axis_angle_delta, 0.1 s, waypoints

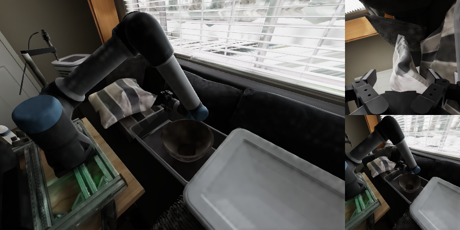R 588 152 253, 2 100 -5, -23 -4 -97, 85. Camera 67 -539 782, 52 59 -62, 71 -70 -6

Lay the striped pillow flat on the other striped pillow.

position: 0.1 -1.2 2.2; rotation: -0.07 -0.97 -0.25 0.3
